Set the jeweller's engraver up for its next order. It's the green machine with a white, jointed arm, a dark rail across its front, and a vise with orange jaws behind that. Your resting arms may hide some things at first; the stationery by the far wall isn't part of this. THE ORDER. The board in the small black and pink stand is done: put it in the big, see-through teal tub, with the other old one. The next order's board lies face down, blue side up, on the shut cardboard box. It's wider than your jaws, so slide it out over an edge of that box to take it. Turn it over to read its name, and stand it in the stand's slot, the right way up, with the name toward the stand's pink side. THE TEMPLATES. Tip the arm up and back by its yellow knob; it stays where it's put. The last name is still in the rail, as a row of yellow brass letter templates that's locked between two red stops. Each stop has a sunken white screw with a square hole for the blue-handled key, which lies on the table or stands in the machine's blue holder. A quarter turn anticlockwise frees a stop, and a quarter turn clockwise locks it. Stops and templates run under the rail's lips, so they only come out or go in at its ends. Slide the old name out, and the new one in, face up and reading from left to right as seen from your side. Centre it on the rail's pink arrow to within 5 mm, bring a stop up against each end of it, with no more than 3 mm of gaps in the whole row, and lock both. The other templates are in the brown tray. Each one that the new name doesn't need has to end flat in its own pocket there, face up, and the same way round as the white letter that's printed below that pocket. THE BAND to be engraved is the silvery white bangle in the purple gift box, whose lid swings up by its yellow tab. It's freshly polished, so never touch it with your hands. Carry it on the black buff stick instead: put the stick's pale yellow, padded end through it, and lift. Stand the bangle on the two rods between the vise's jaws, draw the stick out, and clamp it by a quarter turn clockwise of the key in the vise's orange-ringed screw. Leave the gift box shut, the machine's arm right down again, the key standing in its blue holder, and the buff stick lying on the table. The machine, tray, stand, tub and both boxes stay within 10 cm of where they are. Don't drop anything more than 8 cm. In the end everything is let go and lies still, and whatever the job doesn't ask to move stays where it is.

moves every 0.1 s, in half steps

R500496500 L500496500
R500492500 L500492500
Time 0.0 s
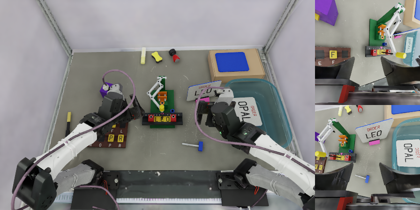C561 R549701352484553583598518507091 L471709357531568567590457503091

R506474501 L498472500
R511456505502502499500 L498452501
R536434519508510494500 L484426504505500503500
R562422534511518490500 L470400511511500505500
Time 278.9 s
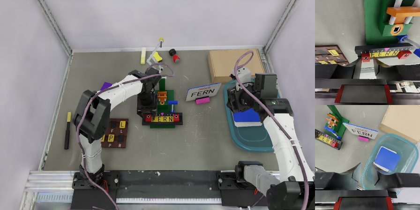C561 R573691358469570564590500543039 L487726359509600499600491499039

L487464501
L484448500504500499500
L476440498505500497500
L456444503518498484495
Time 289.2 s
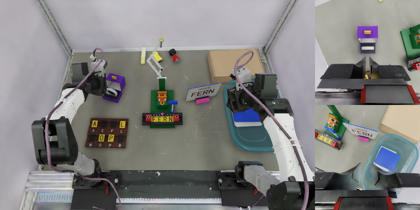C561 R573691358469570564590500543039 L434709391523571567595500467011

hold
L500506498
L500504500
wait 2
L497504497
L493504494
L474512479500494500500
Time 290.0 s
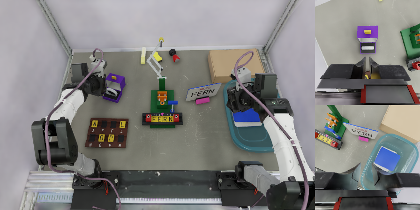C561 R573691358469570564590500543039 L433710391523571566595499467011

L458518463502488500500
L426526434504480501500
L406526416508474500500
L383530400510468501511
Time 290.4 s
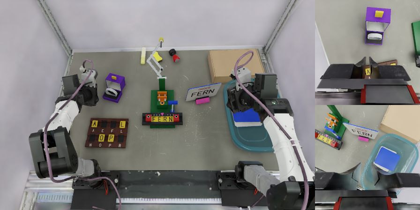C561 R573691358469570564590500543039 L422716379515571568598499479012

L371536391512466501511
L371540391512468501515
L374542394512470503508
L393538407510478502510
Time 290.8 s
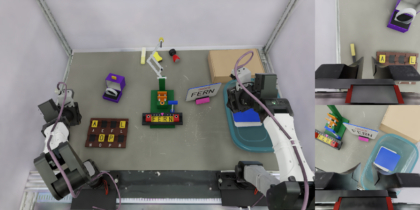C561 R573691358469570564590500543039 L399723359498569573600499504028

L409534419510484502506
L434524442510492502506
L453518459508498502500
L478512480506504500500
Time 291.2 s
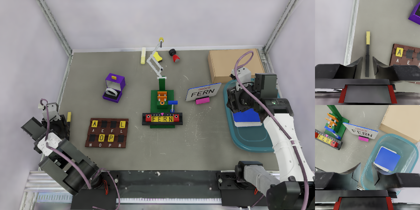C561 R573691358469570564590500543039 L386726348487565575599501516035

L494512492502506499500
L504512499501506496500
L508512500499506496500
L508514500500504494500
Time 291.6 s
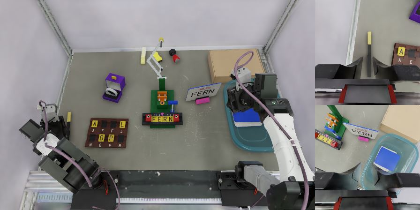C561 R573691358469570564590500543039 L385726348488564576599503513035

L509514498498504493500
L509514498498502493500
L509514498498502493500
L509512498498502493500
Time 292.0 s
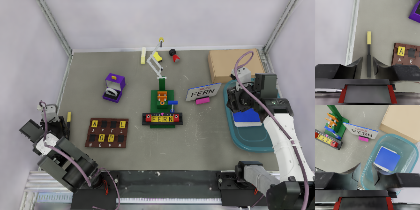C561 R573691358469570564590500543039 L386727348489564576599502513035

L507510498
L505506497
L502502499
hold
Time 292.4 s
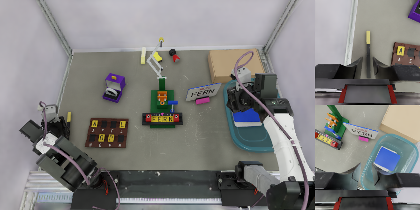C561 R573691358469570564590500543039 L386727348491564576599500512035

hold
hold
hold
hold
hold
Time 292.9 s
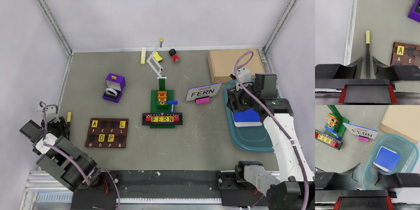C561 R573691358469570564590500543039 L386728348491565576599500512035

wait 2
L500502500
L500504500
L502514500
L502524500
L501532502
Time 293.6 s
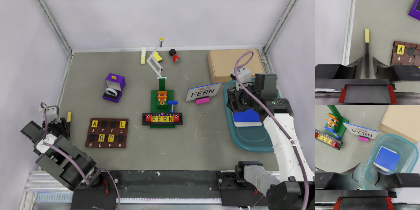C561 R573691358469570564590500543039 L387730347492566575599498512035

L497530505
L492522508505500505500
L487516509504500507500
L487510509504500507500
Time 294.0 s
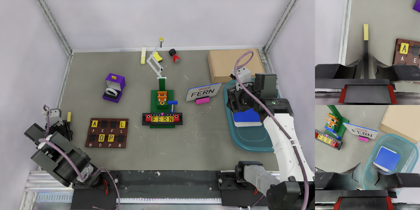C561 R573691358469570564590500543039 L388735347493567574599497512035

L489508510504500507500
L490504508504500507500
L492502506505500505500
L492498506505500505500
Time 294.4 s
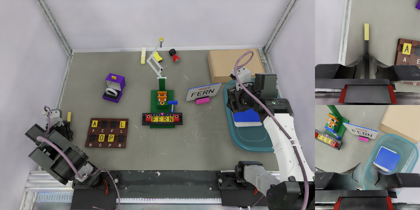C561 R573691358469570564590500543039 L387737347492566575599498512035

L493498504503500505500
L497498505
L497498505
L497498503
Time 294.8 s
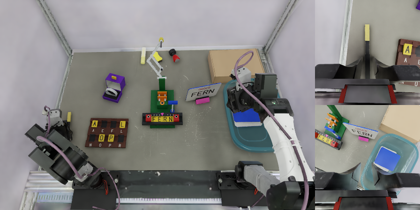C561 R573691358469570564590500543039 L387736347492565575599499512035

hold
hold
hold
hold
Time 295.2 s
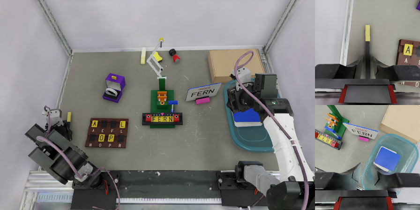C561 R573691358469570564590500543039 L386736348491565576599500512035

L500500500500500500465
L500500500500500500465
L500500500500500500476
L500500500500500500485
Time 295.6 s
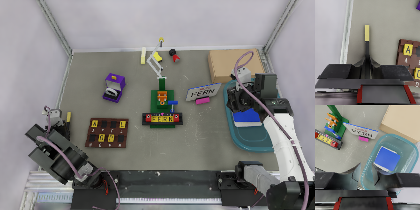C561 R573691358469570564590500543039 L386736348491565576599500512015

L500500500500500500485
L500500500500500500485
L500496500
L500492500
L500474500
L500456500
L510440502500502500490
L512424511501506502490
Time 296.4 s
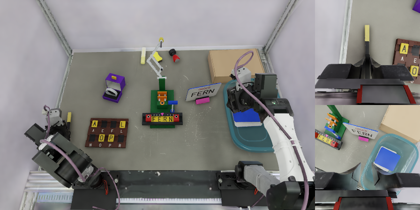C561 R573691358469570564590500543039 L388733347492565575599499512015

L538434522503516503490
L565452529500524500490
L602468536499536498490
L624474541499542498490
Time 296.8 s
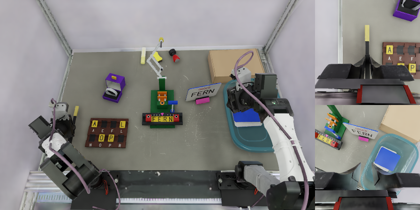C561 R573691358469570564590500543039 L399727352504564577600500495016

L629474543498542500490
L626478540498540500490
L603486534496528499490
L579490532496520499490
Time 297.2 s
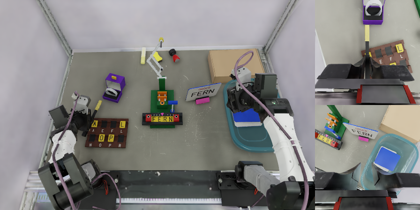C561 R573691358469570564590500543039 L420725358524564573595500469016

L545494536498506500490
L522496545
L503494552504494501490
L498488557507492504490
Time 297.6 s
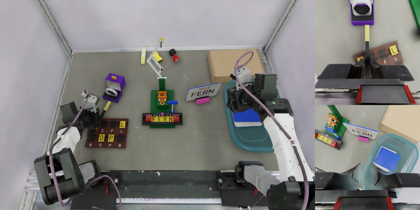C561 R573691358469570564590500543039 L427729360529568568593496465016

L491478553511492505490
L490470549513492505490
L485464542513492505490
L487466536512494503490
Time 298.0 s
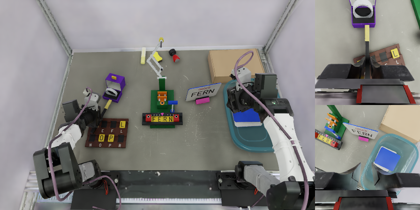C561 R573691358469570564590500543039 L427730363528568568594497465016

L488468532510494502490
L489472528510494502490
L489472526510494502490
L489472526509496504490
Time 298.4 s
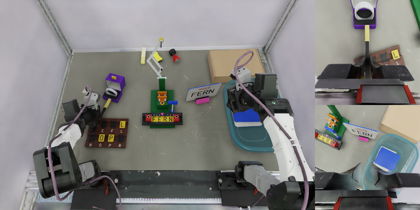C561 R573691358469570564590500543039 L427729364527567570594497467016

L490474524507496504490
L494480517505498503490
L496492507
hold
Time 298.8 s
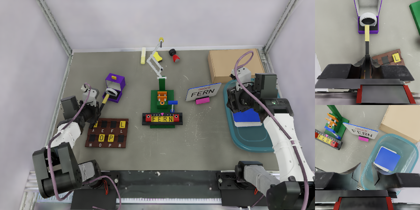C561 R573691358469570564590500543039 L425725368525565572595500468016

L501504496
L501504496
L501504496
L501504496
L501504496
L503504497
L503504497
L501504496
L501504496
L502504499
L504504501
L508504508
L512502517
L514498528
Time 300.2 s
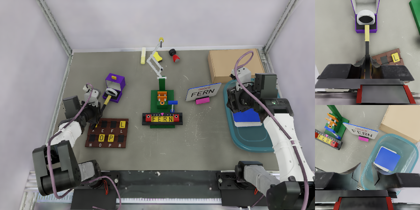C561 R573691358469570564590500543039 L427727367526566570594499467016

L508490541
L506482551508498500490
L502480556510496501490
L505480555510496501490
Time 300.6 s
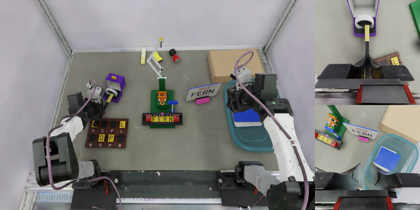C561 R573691358469570564590500543039 L429728372527568569594498466016

L505482553510496502490
L501480544510496502490
L499480537510496502490
L496480526508496500490
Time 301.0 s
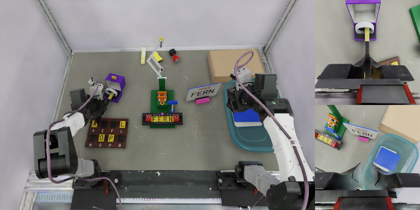C561 R573691358469570564590500543039 L431728376526567569594498466016

L495482521508496500490
L495484519508498500490
L496484517508498500490
L496484517508498502490
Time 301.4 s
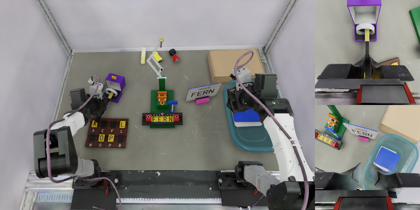C561 R573691358469570564590500543039 L431727377526567570594498466016

L496482516506498501490
L495480511
L497482505
L499482498
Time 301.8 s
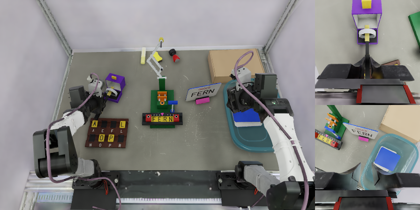C561 R573691358469570564590500543039 L430725379525565572594500467016

L500482492
L499478489
L499472489
L500466492
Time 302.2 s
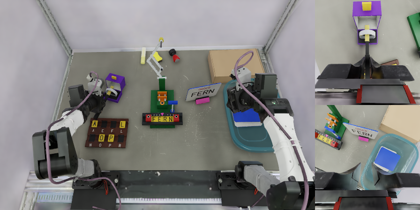C561 R573691358469570564590500543039 L430723379525565572594500467016

L500466492
L499466489
L499466487
L497466481
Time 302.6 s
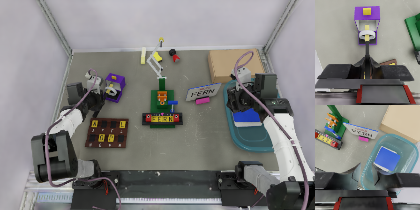C561 R573691358469570564590500543039 L430719379525565571594500467016

L494464474
L492468467
L491468463
L491476469
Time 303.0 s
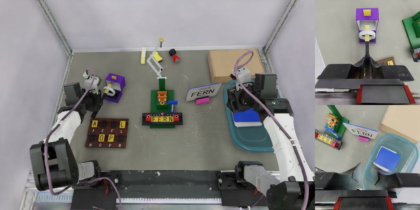C561 R573691358469570564590500543039 L429716376524565572595500468016

L494482474
L501488482
L503492486
L502490490
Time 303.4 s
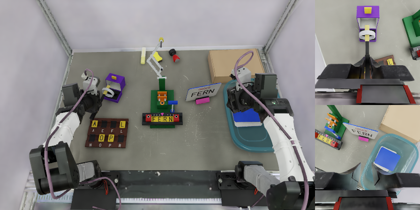C561 R573691358469570564590500543039 L428715374524566571595499469016

L502488492504506499490
L504488493504506499490
L503488495
L503494495
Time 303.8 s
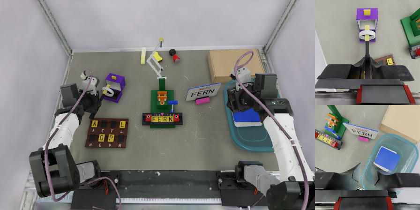C561 R573691358469570564590500543039 L429713374525564572594500467016

L503502497
L500506498
L499506498
L500504498
L499504498
L500504498
L500504500
L500504500
L500504500
L500504500
L499502496
L498500493
L497492481
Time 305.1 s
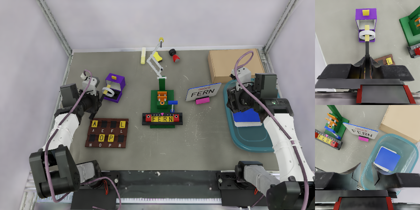C561 R573691358469570564590500543039 L429713373526565572594499466016

L498484467
L520476462
L545474460498504500490
L580480460494504499490
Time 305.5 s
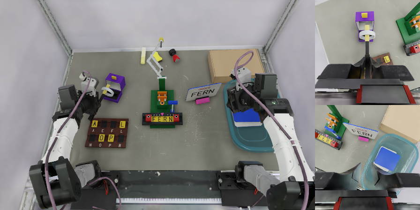C561 R573691358469570564590500543039 L432707369527563573594501465016

L603490458488504497490
L612490458487496495490
L605484460489488495490
L599474467489478495490
